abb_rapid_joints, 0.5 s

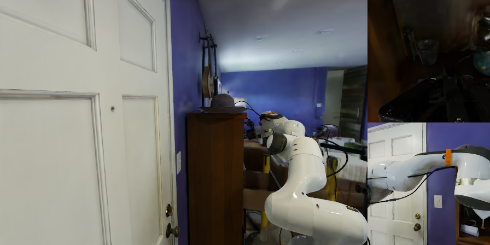R joints -89 52 22 -50 56 96 88, 697 404 -209, -24 93 -29, 97 22 -9, 6. Camera -623 96 101, 87 47 -13, 47 -88 -3
MoveAbsJ [-88.8,52.1,22.2,-50.0,56.3,96.4,87.8], vmax, fine, tool0;
g_MoveTo 6.0;

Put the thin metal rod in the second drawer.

MoveAbsJ [-93.3,40.1,13.4,-65.9,50.1,105.4,88.2], vmax, fine, tool0;
g_MoveTo 0.5;
